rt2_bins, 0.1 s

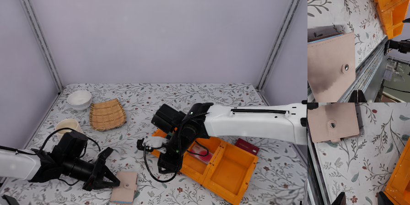R 188 -16 96, 2 35 -94, 98 -21 -5, 41. L 141 138 64, -7 -86 -51, -2 -51 86, 0. Camera -165 -3 668, 76 3 -65, 3 -100 -2

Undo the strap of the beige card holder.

0 124 139 128 129 127 131 160 128 128 128 128 128 128 255
